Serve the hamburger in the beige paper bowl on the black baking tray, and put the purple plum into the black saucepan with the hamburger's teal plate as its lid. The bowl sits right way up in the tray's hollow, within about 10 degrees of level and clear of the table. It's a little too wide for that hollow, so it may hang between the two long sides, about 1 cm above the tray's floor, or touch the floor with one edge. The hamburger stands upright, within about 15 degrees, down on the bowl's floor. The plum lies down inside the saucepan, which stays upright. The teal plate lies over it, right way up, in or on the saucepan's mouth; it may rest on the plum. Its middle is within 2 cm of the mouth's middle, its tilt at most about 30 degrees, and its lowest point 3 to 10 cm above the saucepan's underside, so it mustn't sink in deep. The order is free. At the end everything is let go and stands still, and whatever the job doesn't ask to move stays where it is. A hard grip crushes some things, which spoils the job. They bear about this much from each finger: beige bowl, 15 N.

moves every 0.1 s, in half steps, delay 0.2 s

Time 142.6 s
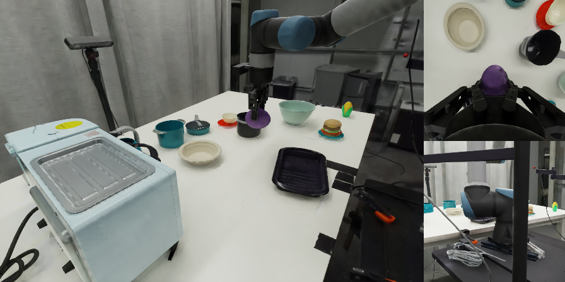C527 R538570433500600500550500586055

R502512713
R511518701
R513518655
R512514609
R510510570
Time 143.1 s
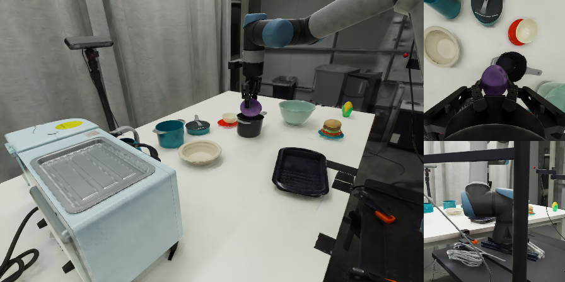C527 R537571465500600500553500585055

R506506539
R505502521
R505500510
hold
hold
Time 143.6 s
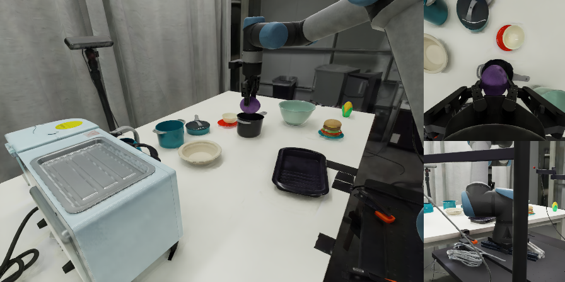C527 R538573476500600500553500585055

R500498494
R498498493
R498498493
R498496495
R497496497
R498496499
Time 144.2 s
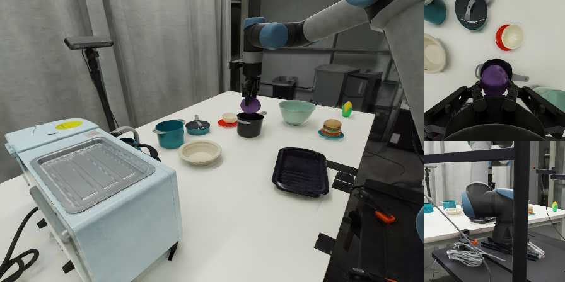C527 R539574477500600499553501585055

hold
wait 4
R501512503
R500524504
R502536505
R504546506
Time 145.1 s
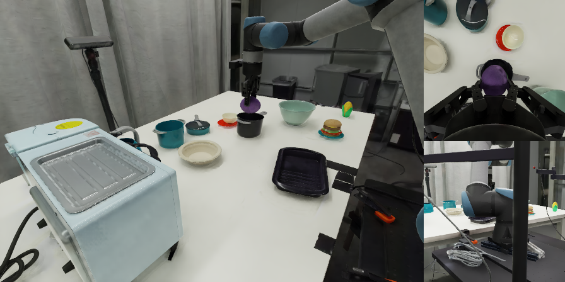C527 R539573476500600500553500585055

R504554506
R506558507
R506552507
R505554504
R505556504
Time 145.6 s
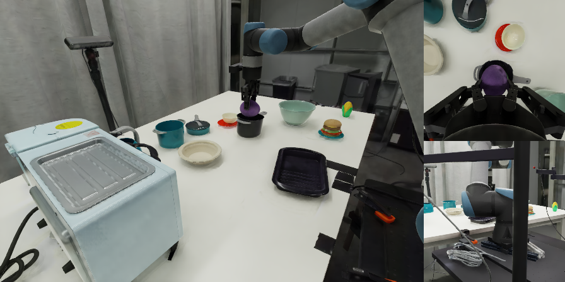C527 R539578477500600501553500585055

R504558501
R504560501
R504562501
R504554500
R504546500
